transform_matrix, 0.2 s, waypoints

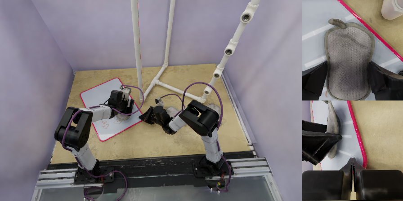R 326 60 19, 65 62 -43, 7 -62 -78, 0. L 385 160 24, 62 -24 -74, -35 -94 1, 77. Camera -158 10 915, 56 -2 -83, -5 -100 -2
right matrix: 0.754 0.067 0.653 0.326 -0.483 -0.617 0.621 0.060 0.445 -0.784 -0.433 0.019; gripper: 0.000
left matrix: 0.699 -0.350 0.623 0.385 -0.255 -0.937 -0.240 0.160 0.668 0.009 -0.744 0.024; gripper: 0.077

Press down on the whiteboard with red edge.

right matrix: 0.778 0.024 0.627 0.315 -0.451 -0.672 0.587 0.048 0.436 -0.740 -0.512 -0.006
left matrix: 0.704 -0.433 0.563 0.332 -0.332 -0.902 -0.277 0.150 0.628 0.008 -0.779 0.013; gripper: 0.035
